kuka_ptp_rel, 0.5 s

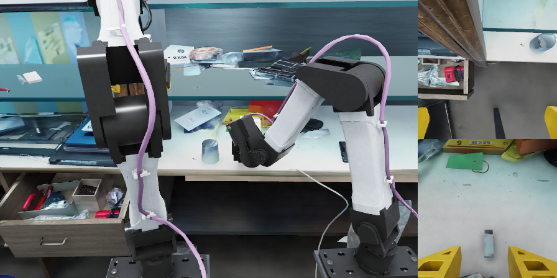R joints 41 111 45 30 43 25, 394 -22 44, 90 -12 -43, -12 -99 2, 32. L joints 12 77 97 -82 6 12, 276 264 297, 47 0 -88, -2 -100 -1, 93. Camera -380 123 540, 86 -2 -51, -4 -100 -1

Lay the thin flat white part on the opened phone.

R: PTP_REL {A1 -0.02, A2 -0.02, A3 -0.10, A4 0.06, A5 0.01, A6 0.03}
R: GRIP(32.4)
